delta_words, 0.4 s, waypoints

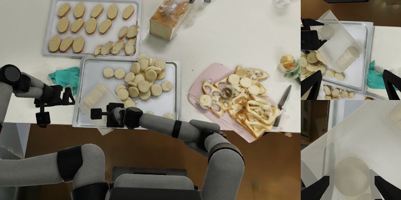R -164 1178 336, -45 89 7, -5 -10 99, 48. L -321 1002 348, 32 95 -2, -95 32 3, 89. Camera 1204, 1 94 34, 100 -1 0

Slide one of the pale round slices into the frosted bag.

R left 2 up 12 near 1 tipaway 0 open 1 L right 0
